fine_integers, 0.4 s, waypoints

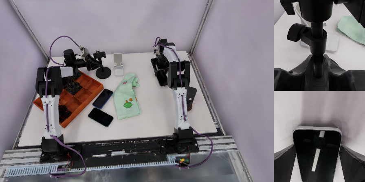R 519 -288 17, 23 5 -97, 17 -99 -1, 71. L 557 132 98, 20 -98 -4, -98 -20 -1, 16. Camera -203 -71 835, 57 -4 -82, -7 -100 0
51873,-28786,1695,-30774,-2640,-3646,7148,55740,13210,9755,13914,-11394,13377,1595

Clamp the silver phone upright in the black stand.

47352,-19578,17346,-29728,-833,-7470,2974,55747,13220,9761,13925,-11386,13376,0
